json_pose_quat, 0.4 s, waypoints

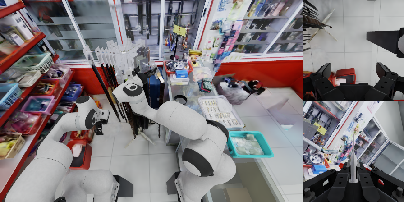R 581 -86 633, 73 -69 1, -56 -58 59, 9. L 329 305 314, -3 -1 -100, -100 1 3, 85. Camera -82 -41 1125, 62 -2 -78, -5 -100 -1
{"right": {"position": [0.581, -0.086, 0.633], "rotation": [0.454, 0.704, -0.046, 0.545], "gripper": 0.009}, "left": {"position": [0.329, 0.305, 0.314], "rotation": [0.014, 0.704, -0.710, -0.004], "gripper": 0.085}}

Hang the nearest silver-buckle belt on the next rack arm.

{"right": {"position": [0.593, -0.078, 0.624], "rotation": [0.451, 0.703, -0.051, 0.547], "gripper": 0.000}}
